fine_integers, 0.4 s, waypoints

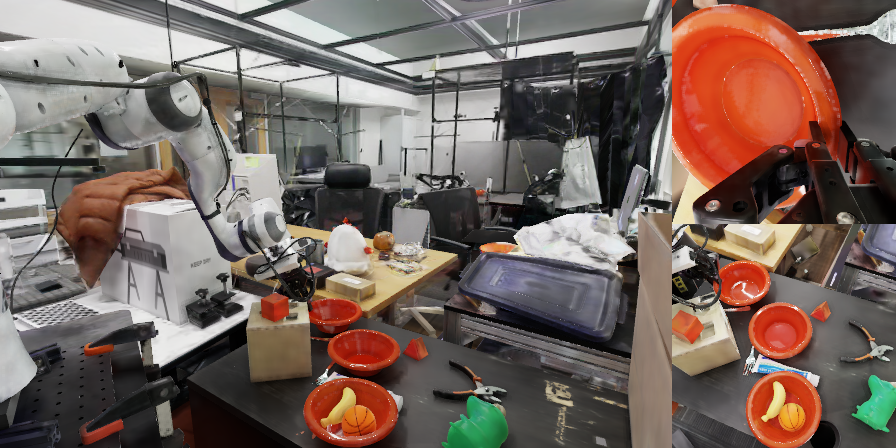R 647 279 63, 25 -28 -93, -62 70 -37, 15. Camera 153 -585 525, 56 80 -21, 82 -58 -2
64747,27875,6274,-10486,27687,-5341,1544

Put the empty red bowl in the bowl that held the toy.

64119,24591,18168,-8098,28715,-5835,81
